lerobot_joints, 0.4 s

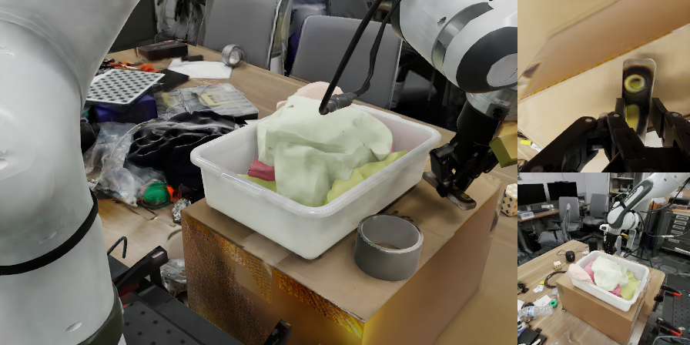R joints -35 31 21 -115 9 148 -88, 606 -120 301, 11 24 -96, -89 45 1, 26. Camera -128 -355 727, 65 58 -49, 66 -75 0
{"j1.pos": -35.0, "j2.pos": 31.5, "j3.pos": 20.5, "j4.pos": -115.3, "j5.pos": 9.3, "j6.pos": 148.4, "j7.pos": -87.8, "grip.pos": 31}

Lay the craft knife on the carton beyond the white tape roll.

{"j1.pos": -33.1, "j2.pos": 35.7, "j3.pos": 19.1, "j4.pos": -112.5, "j5.pos": 8.0, "j6.pos": 150.3, "j7.pos": -86.4, "grip.pos": 0}
